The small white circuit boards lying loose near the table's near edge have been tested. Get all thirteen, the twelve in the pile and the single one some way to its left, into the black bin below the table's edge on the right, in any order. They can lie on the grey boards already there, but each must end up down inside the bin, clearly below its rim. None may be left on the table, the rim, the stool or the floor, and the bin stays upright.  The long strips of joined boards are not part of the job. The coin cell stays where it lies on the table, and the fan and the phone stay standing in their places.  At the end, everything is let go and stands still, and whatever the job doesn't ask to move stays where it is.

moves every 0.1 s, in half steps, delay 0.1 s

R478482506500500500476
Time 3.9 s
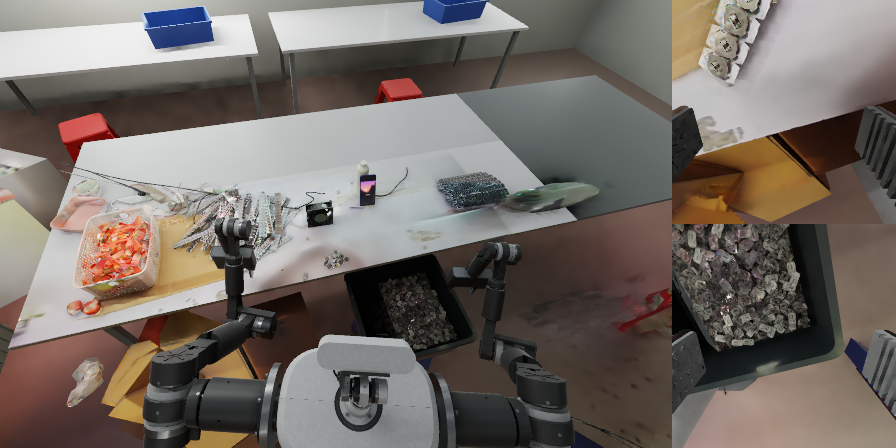C551 R624785394500600502600500494080e632773336 L410773407501600498600499493080e420768357

R460462515500500500476
R439444523500498500490
R428436525
R455458518
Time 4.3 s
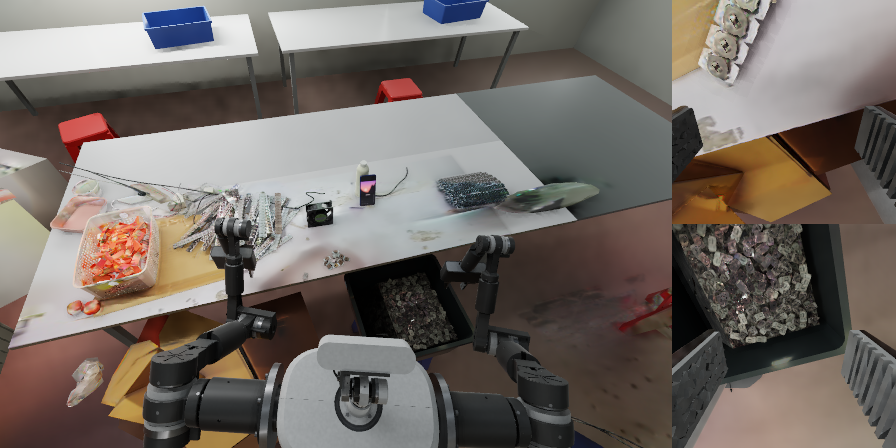C551 R612775397500600501600500494058e628769341 L410773407501600498600499493080e420768357

R487484510e502488511
Re512496500
R504500502
hold
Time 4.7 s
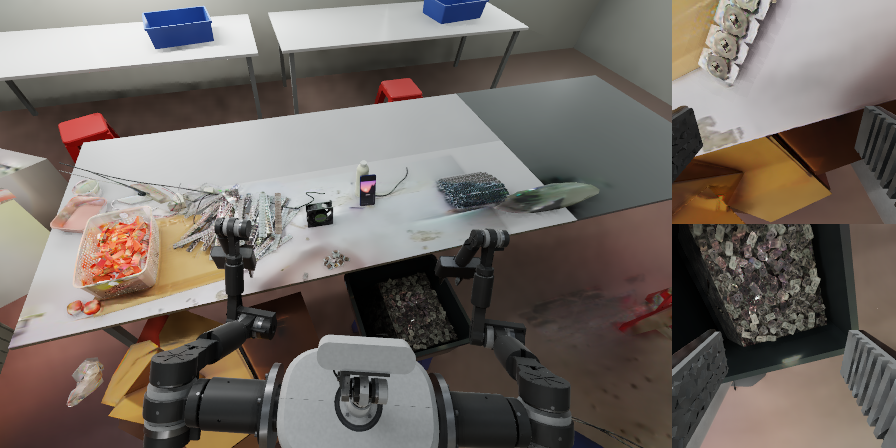C551 R610773398499600501600501495057e625766344 L410773407501600498600499493080e420768357

hold
R491502508503498501500e496500500
R460508531508492502500e480498505
R419514556511482503500e460494510
R376514573516472504500e438490517
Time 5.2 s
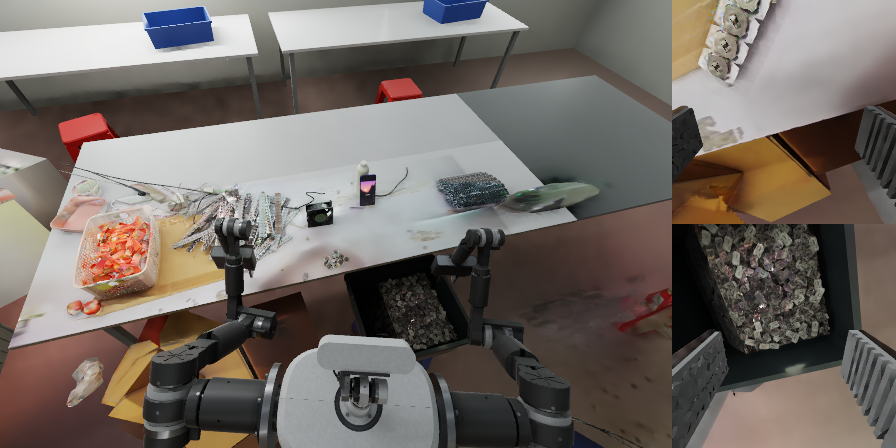C551 R602775405498600507600502501057e620766345 L410773407501600498600499493080e420768357

R336512585521466508500e423486519
R303510584524462509500e413482518
R283502573529462508500e409478515
R274494555529462508500e411474512
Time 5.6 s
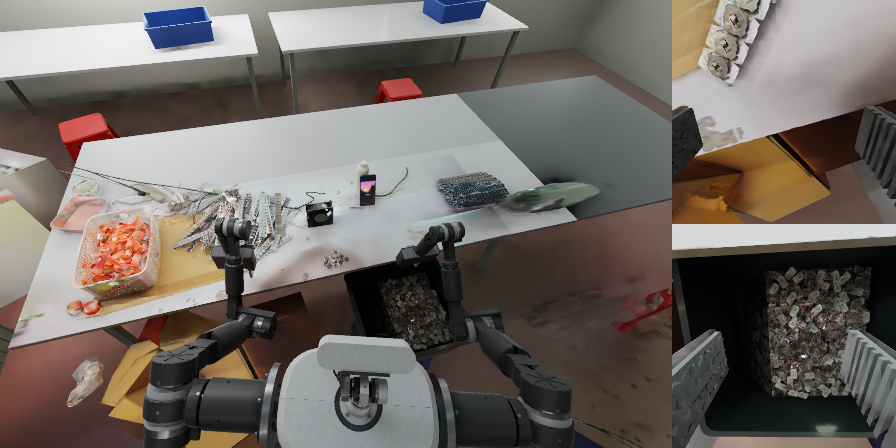C551 R564777423489596525596504527057e605762348 L410773407501600498600499493080e420768357

R271488538529460508500e413470511
R288482521526464508500e420470507
R321480506523472507500e432474504
R362484497518478506500e450478502
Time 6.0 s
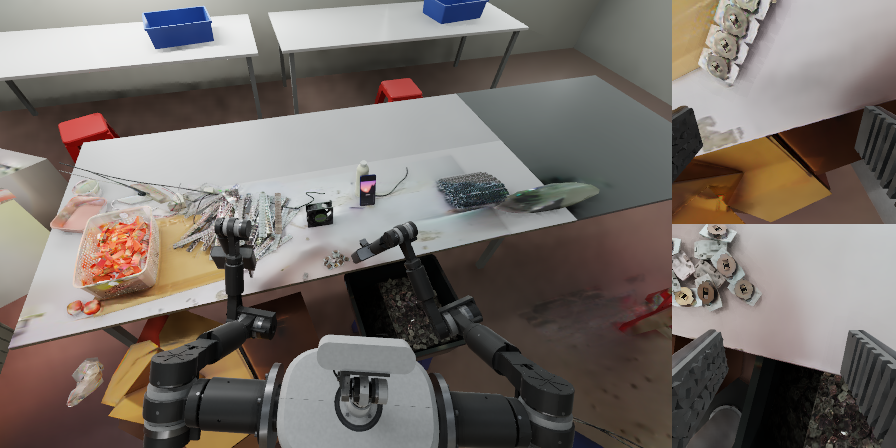C551 R520774429475588539586502551057e590757350 L410773407501600498600499493080e420768357

R419490493508486502500e471486502
R468496498e487494501
R495498499
hold
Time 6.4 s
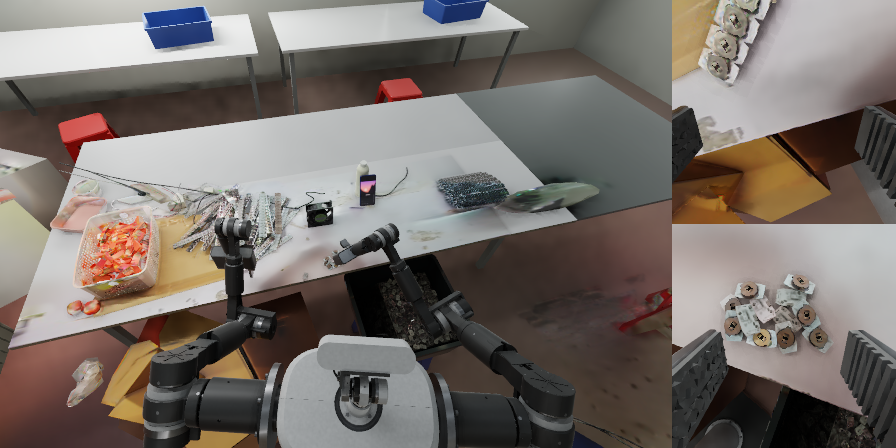C551 R509772429471587541583501556057e584755350 L410773407501600498600499493080e420768357

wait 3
R494506509e499496503
R481520530e496482512
R470534551500498500500e493464523
R468542566e492452529
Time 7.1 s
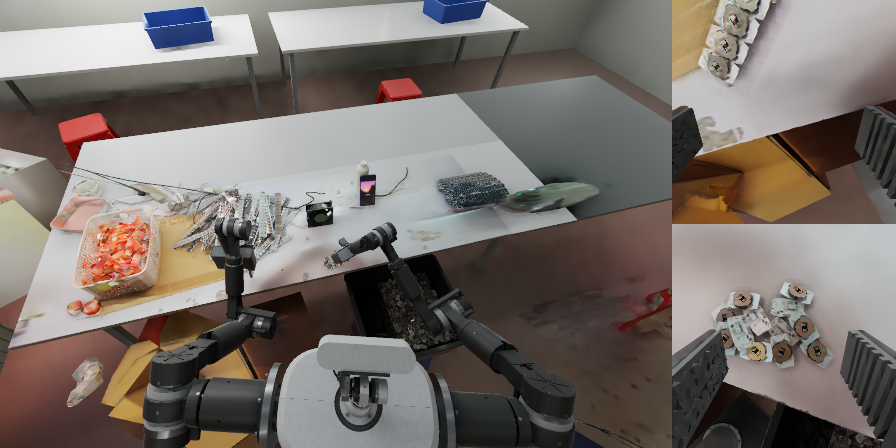C551 R506777435471586541582501557057e584751352 L410773407501600498600499493080e420768357

R478544567e489448528
R488538557e490454522
R497524534499502498500e495470515
R501508513e499488505
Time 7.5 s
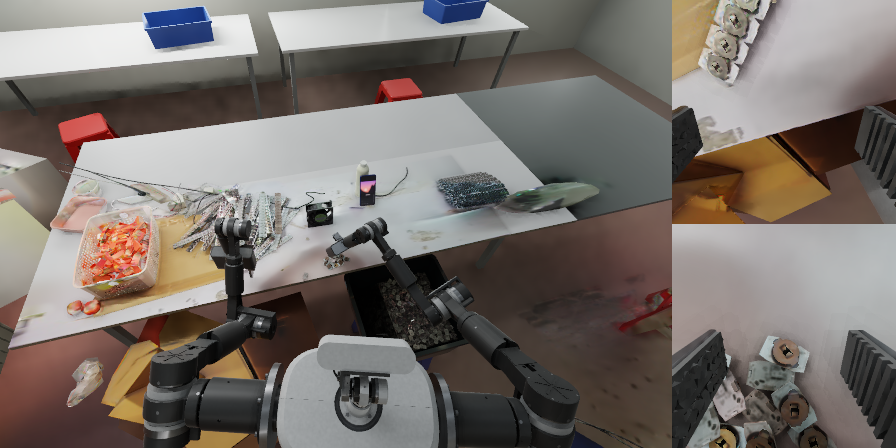C551 R503785447471587541583501557057e582744357 L410773407501600498600499493080e420768357

hold
hold
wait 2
R497502499500508500495
R498504501500516500495
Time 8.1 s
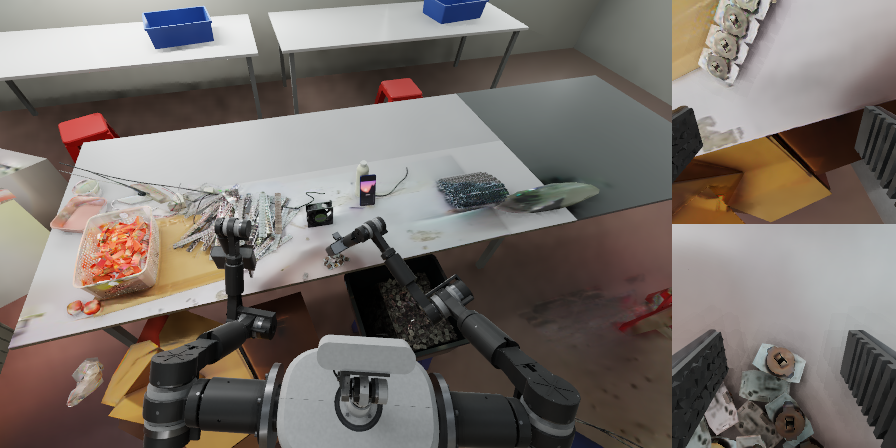C551 R503785447473587542584501554055e581742357 L410773407501600498600499493080e420768357

R497504499501516502490
R496504498503516501490
R498504497500508500492e506490506
R496504498500508500495e505484509
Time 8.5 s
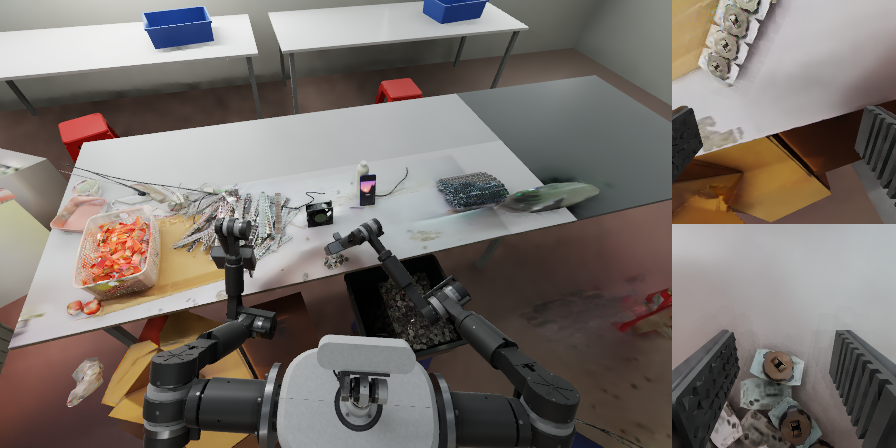C551 R501786446476586544589502545043e580742357 L410773407501600498600499493080e420768357

R503500505501516497500
R498502501500516500500
R495502499500514500500
R499504498500508500500
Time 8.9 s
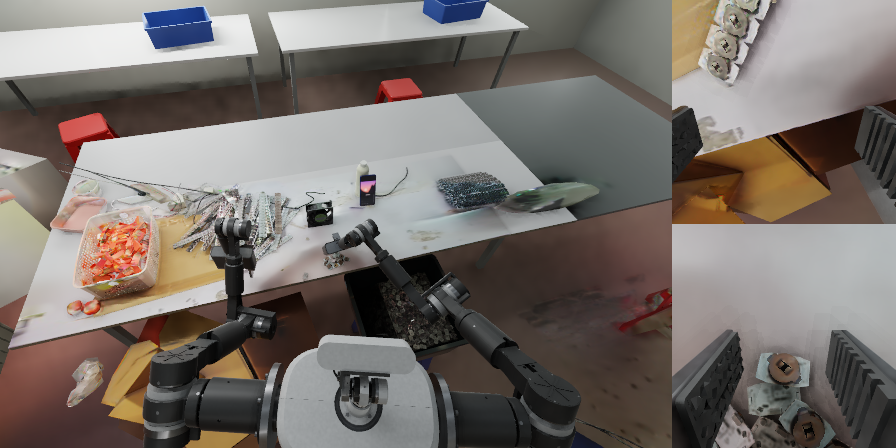C551 R502786447482586547594501534042e579740357 L410773407501600498600499493080e420768357

R497502499
R500504500e510490508
R499506498e512488509
R505504504
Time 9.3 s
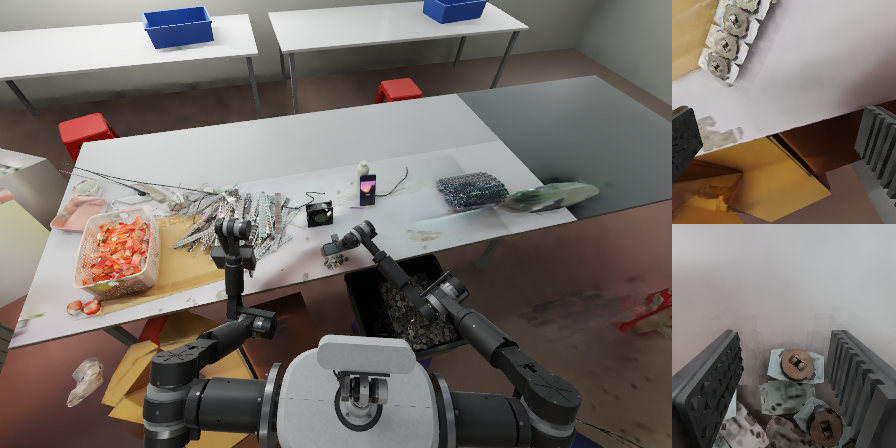C551 R501787446482586547594501533042e579740357 L410773407501600498600499493080e420768357

R503504501
R502504499
R500506500
R500506500
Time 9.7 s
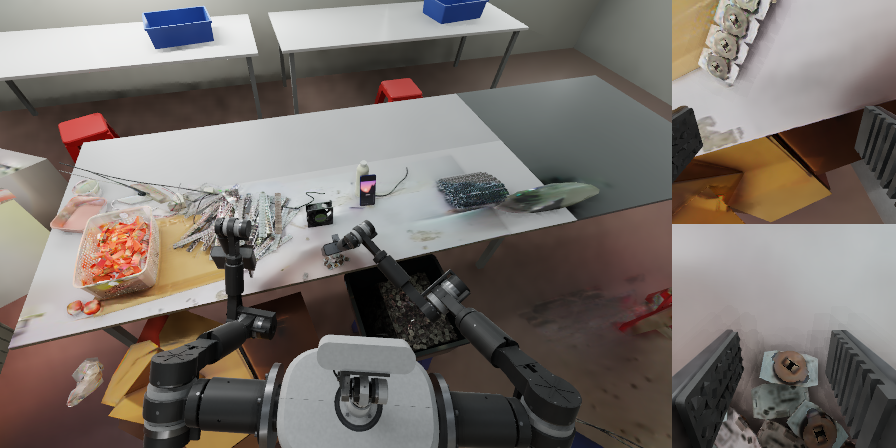C551 R501788447483586548594501533042e580739358 L410773407501600498600499493080e420768357

R500504500e507490508
R500506500e510488508
R505504504
R503504501
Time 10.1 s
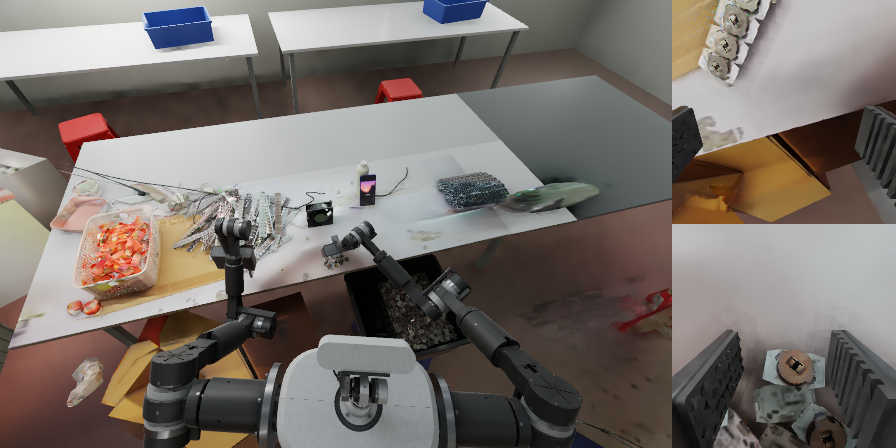C551 R501789447483586547594501533042e581738359 L410773407501600498600499493080e420768357

R500504500
R500506500
R500506500
R500504500
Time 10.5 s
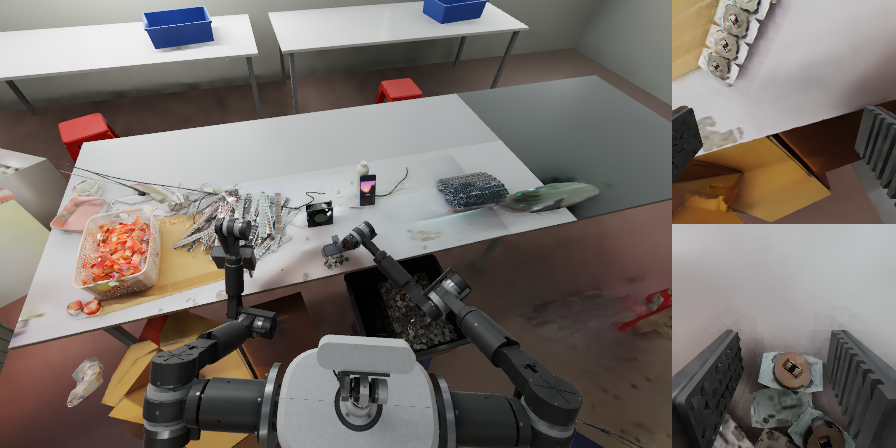C551 R501790447483586548594501533042e581738359 L410773407501600498600499493080e420768357

R502506499e506490506
R500506500e507490508
R500500500
R500500500
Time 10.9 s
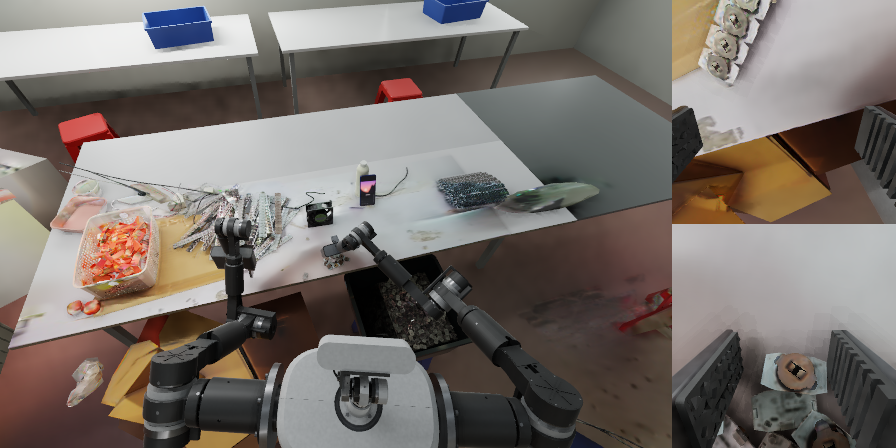C551 R501790446482586548594501533042e581737359 L410773407501600498600499493080e420768357

R504504502
R502500499
R502498499
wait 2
R502500499500500500495
R502500499500500500495
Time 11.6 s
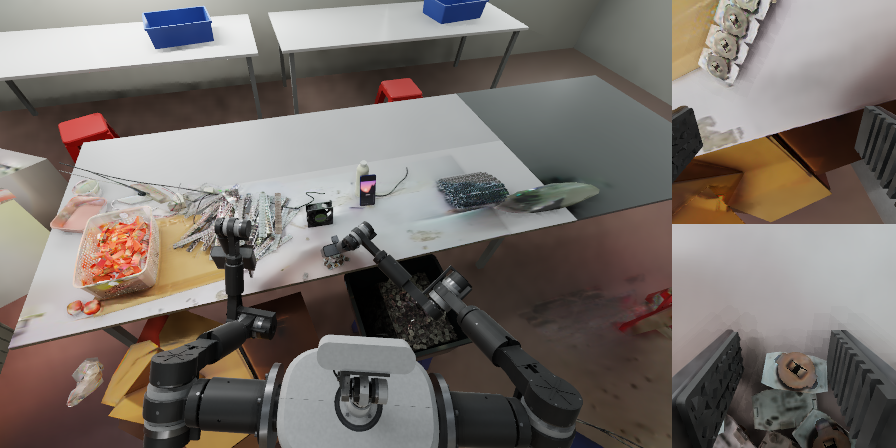C551 R501790447482586548594501533039e581737359 L410773407501600498600499493080e420768357

R500502500500500500490
R500500500500500500490
R500500500500500500490
R500500500500500500490
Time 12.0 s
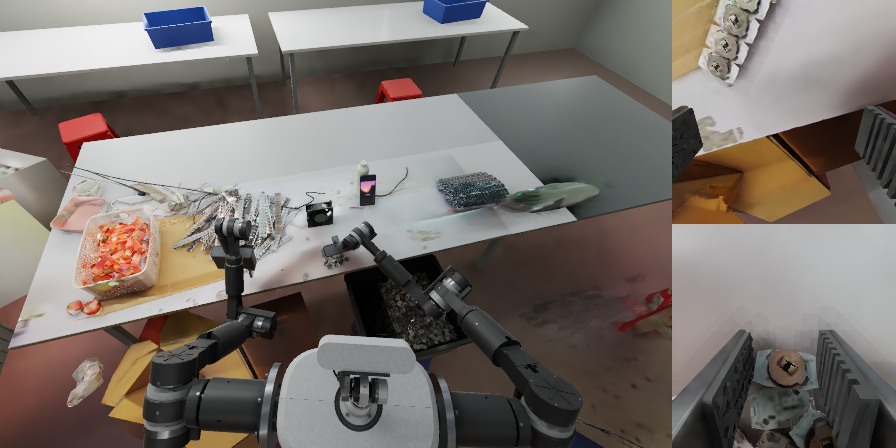C551 R501790447482586548594501533030e582737359 L410773407501600498600499493080e420768357

R500500500500500500490
R500500500500500500495
R500500500500500500495
R500490500500500500495
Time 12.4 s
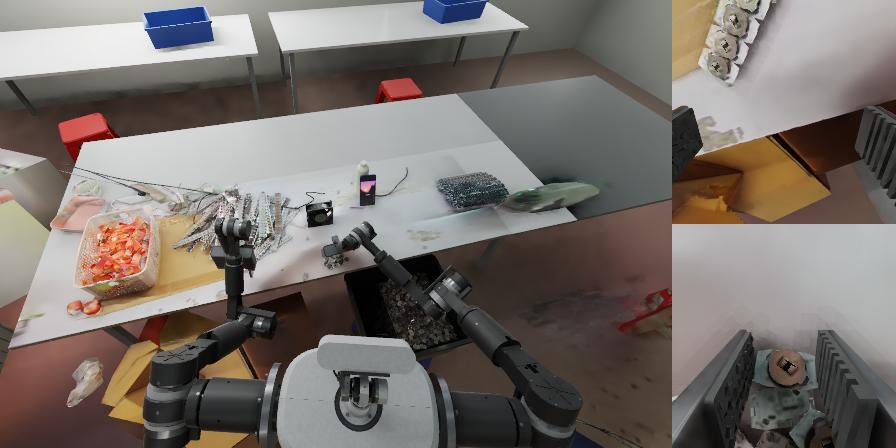C551 R501790447482586548594501533030e582737359 L410773407501600498600499493080e420768357

R500480500500500500505
R512470500
R525460499
R548454499
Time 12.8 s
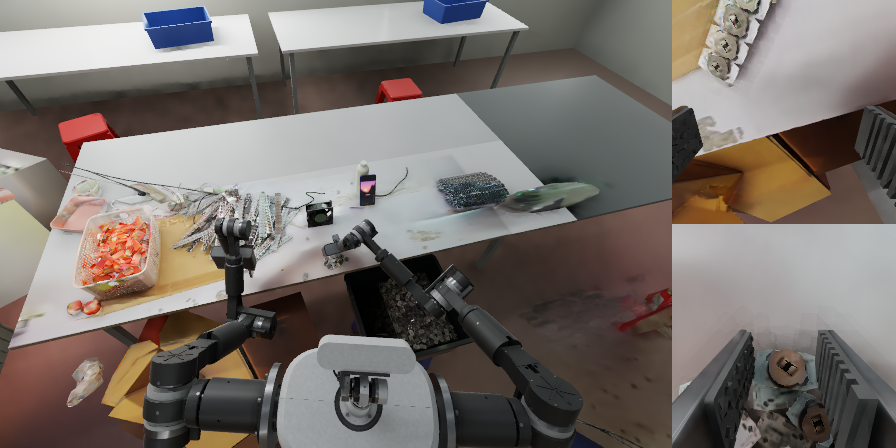C551 R503785446483586547594501534030e585737360 L410773407501600498600499493080e420768357

R568448496
R545472501
R518492506e520492506
Re508492505
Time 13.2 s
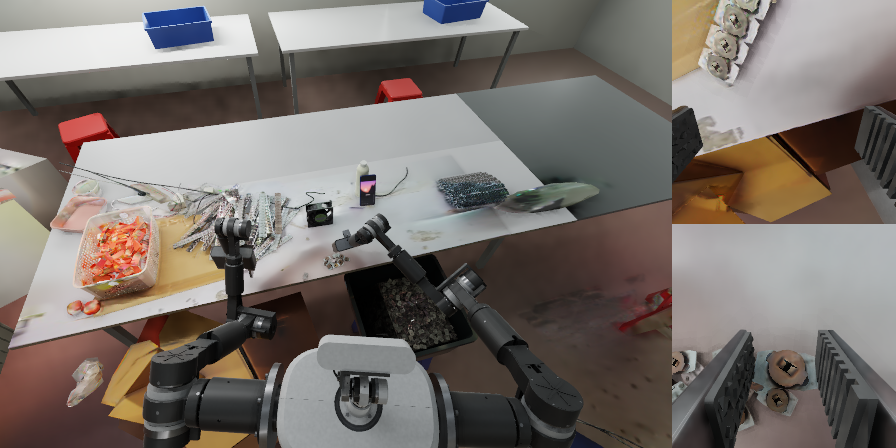C551 R512778445482586547594501533030e593737362 L410773407501600498600499493080e420768357

hold
hold
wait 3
R514502501e514504501
R554504500499502503500e552514501
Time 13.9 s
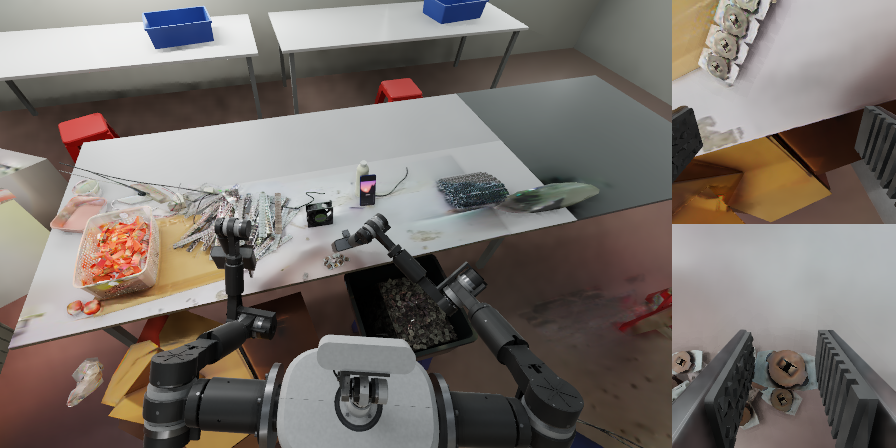C551 R513778445482586548594501533030e598737363 L410773407501600498600499493080e420768357

R606508497498504504500e601526497
R649514487e640532488
R680518468497504499500e668530476
R689522446495504496500e677522460
